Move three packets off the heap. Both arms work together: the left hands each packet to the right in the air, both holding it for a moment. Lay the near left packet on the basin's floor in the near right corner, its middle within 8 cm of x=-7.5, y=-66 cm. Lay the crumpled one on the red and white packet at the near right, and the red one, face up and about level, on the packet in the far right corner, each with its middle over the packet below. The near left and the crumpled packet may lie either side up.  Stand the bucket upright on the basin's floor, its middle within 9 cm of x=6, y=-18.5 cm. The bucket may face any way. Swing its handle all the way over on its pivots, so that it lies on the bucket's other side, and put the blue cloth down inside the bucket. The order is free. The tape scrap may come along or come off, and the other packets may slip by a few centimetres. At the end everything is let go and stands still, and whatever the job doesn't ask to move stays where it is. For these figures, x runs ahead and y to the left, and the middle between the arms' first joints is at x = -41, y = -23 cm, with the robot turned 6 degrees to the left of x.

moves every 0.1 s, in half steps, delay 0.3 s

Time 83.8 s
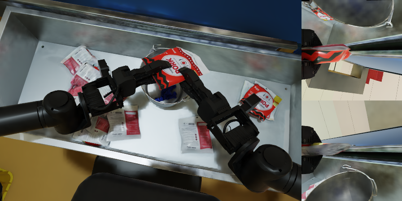C576 R525662313447525581494594467019e619614209 L518663317590520537507406533021e385626257

hold
hold
hold
L500500498500500498514
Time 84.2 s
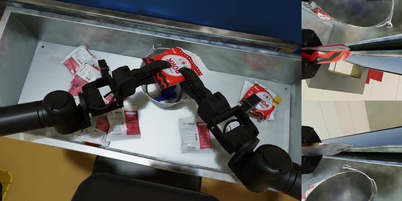C576 R525662313447525581493594467019e619614209 L518663317590520537507406533021e385626257

L498500498500500498510
L498498498500500500539
L496502501500500502533
L473498494500498502533
R496496501 L449496486498498500518
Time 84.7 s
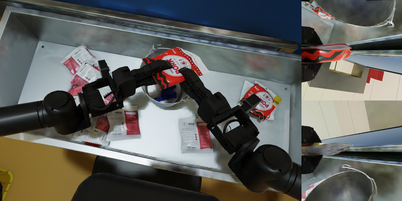C576 R525663313447525581494594466019e619614208 L518662316591519537507406533036e384625257

R509490482 L435496476498500500510
R520484462 L433494472
R519490465 L448498482
R527492465498498498490 L447504484499500504500
